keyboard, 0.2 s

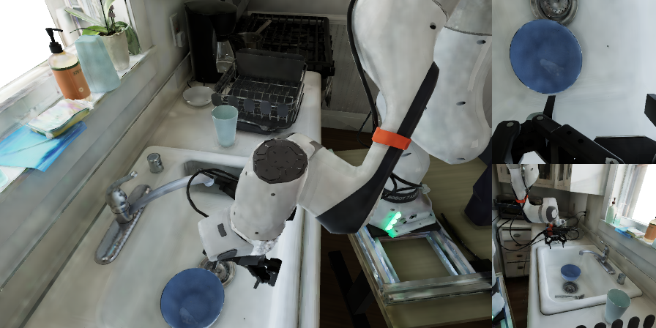R -21 576 275, -19 98 4, 92 19 -35, 88. Camera 660, 0 69 73, 100 0 0

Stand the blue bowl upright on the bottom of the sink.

-
